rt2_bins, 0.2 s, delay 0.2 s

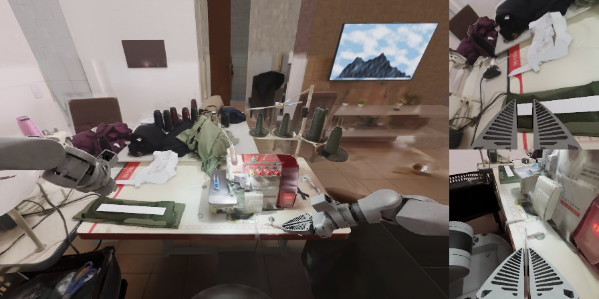R 342 -212 17, 25 73 -64, 94 -33 0, 6. L 424 483 157, 60 31 -73, -8 -89 -44, 29. Base. Camera -117 26 645, 86 0 -51, 0 -100 -1

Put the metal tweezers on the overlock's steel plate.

0 126 130 129 128 128 128 255 128 128 128 128 128 128 192 128 128 128
